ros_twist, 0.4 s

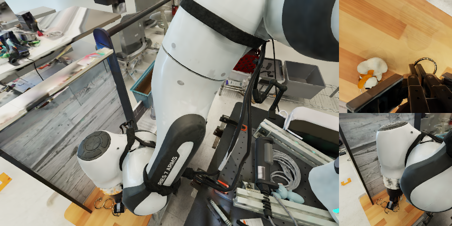R 535 310 172, 0 1 -100, -59 81 1, 7. Camera 313 379 807, 35 -57 -74, -85 -53 0

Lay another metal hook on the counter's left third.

twist: {linear: {x: 0.006, y: 0.033, z: -0.057}, angular: {x: 0.00, y: 0.00, z: 0.00}}
gripper: {position: 0.000}
